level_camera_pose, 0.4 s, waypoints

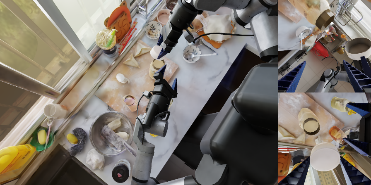R 91 735 351, -32 87 -37, 2 -39 -92, 72. L 149 781 262, 33 34 88, -59 -65 47, 99. Camera 1039, 0 98 21, 100 0 0
R523684338468587463502461408072 L537695315533534588441435547099

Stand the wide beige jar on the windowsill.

R525700337492599485542490410031 L528716318515538591404485522100
